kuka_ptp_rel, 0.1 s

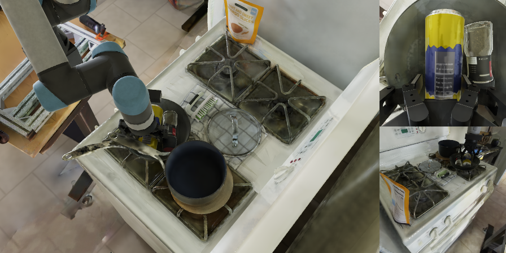R joints -199 -71 109 -122 -86 -145, 547 -31 78, -7 10 -99, 81 58 0, 61. Camera 938 -275 1009, -31 34 -89, 74 67 0

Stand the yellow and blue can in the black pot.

GRIP(20.0)
